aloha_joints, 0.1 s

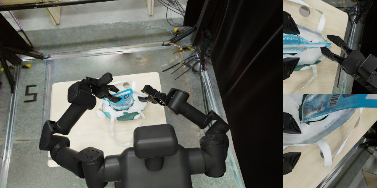R joints -25 -31 43 -116 -30 61 9, 466 10 83, 42 54 -73, 83 -56 7, 41. L joints -41 53 -32 -123 6 67 -79, 420 153 232, 6 -52 -85, -98 -21 6, 51. Camera -19 38 1340, 36 -2 -93, -10 -99 -2
[-0.713, 0.919, -0.565, -2.151, 0.105, 1.173, -1.387, 0.47, -0.431, -0.543, 0.742, -2.021, -0.526, 1.072, 0.149, 0.38]

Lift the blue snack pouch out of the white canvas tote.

[-0.704, 0.912, -0.569, -2.150, 0.103, 1.170, -1.377, 0.46, -0.433, -0.539, 0.748, -2.009, -0.520, 1.062, 0.151, 0.37]
